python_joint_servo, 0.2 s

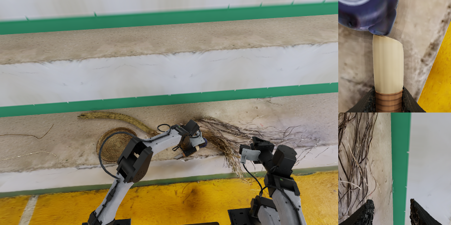R joints -22 34 18 -5 -19 -97, 273 -373 180, 94 -4 -34, 34 -2 94, 39. L joints -49 138 111 -44 7 20, 339 -97 15, 12 -32 -94, -94 -33 0, 23. Camera -112 31 846, 67 -3 -74, -7 -100 -3
right.servo_j([-0.390, 0.590, 0.312, -0.084, -0.334, -1.694])
right.gripper.move(0.039)
left.servo_j([-0.848, 2.403, 1.930, -0.770, 0.120, 0.357])
left.gripper.move(0.023)

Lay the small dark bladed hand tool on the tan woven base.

right.gripper.move(0.040)
left.servo_j([-0.846, 2.395, 1.924, -0.787, 0.127, 0.364])
left.gripper.move(0.000)
